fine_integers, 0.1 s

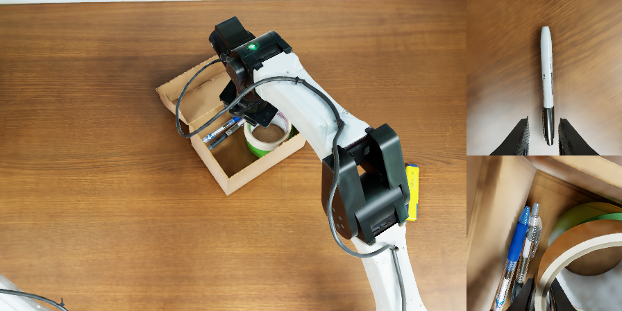R 435 -22 73, 12 0 -99, -60 -79 -7, 9. L 349 564 86, 14 -9 -99, -57 -82 0, 20. Camera 30 33 916, 36 -2 -93, -3 -100 1
43542,-2177,7323,-29350,9932,-1717,924,34869,56423,8570,29431,-9266,2471,2024

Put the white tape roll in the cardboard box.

43420,-2650,7522,-29422,10095,-1796,0,34977,56327,8583,29391,-9309,2482,1919
